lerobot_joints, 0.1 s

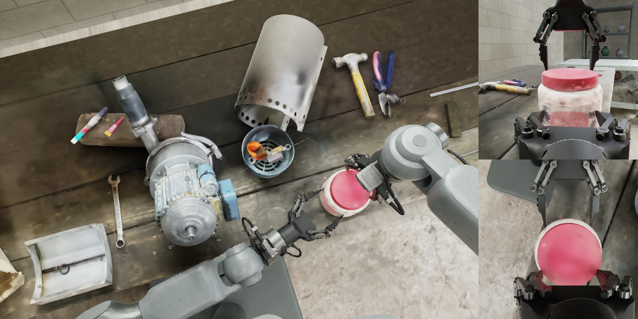R joints -13 -14 -29 119 3 -1 -77, 287 -438 115, 1 -1 -100, 94 34 1, 84. L joints 40 -82 52 -92 -21 8 -9, 264 -368 64, 31 -94 -14, -95 -31 0, 82. Camera 186 -95 1073, 25 -7 -97, -29 -96 0
{"right_j1.pos": -13.4, "right_j2.pos": -14.0, "right_j3.pos": -29.0, "right_j4.pos": 119.3, "right_j5.pos": 2.5, "right_j6.pos": -0.6, "right_j7.pos": -77.2, "right_grip.pos": 94, "left_j1.pos": 39.7, "left_j2.pos": -82.0, "left_j3.pos": 51.7, "left_j4.pos": -91.9, "left_j5.pos": -20.8, "left_j6.pos": 8.2, "left_j7.pos": -8.8, "left_grip.pos": 92}

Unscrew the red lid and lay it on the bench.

{"right_j1.pos": -13.6, "right_j2.pos": -12.8, "right_j3.pos": -28.3, "right_j4.pos": 118.8, "right_j5.pos": 0.5, "right_j6.pos": 7.5, "right_j7.pos": -78.2, "right_grip.pos": 49, "left_j1.pos": 39.7, "left_j2.pos": -82.0, "left_j3.pos": 51.7, "left_j4.pos": -91.9, "left_j5.pos": -20.8, "left_j6.pos": 8.2, "left_j7.pos": -8.8, "left_grip.pos": 85}
